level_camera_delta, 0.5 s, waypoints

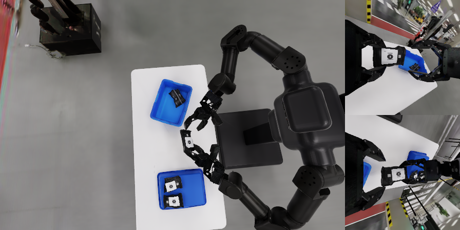R 108 1037 150, -45 67 -59, -83 -56 -2, 91. L 96 1066 56, -52 62 58, 82 56 13, 63. Camera 1282, 0 97 23, 100 0 0

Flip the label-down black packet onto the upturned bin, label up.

R483521588486560490501 L523501415519445484461
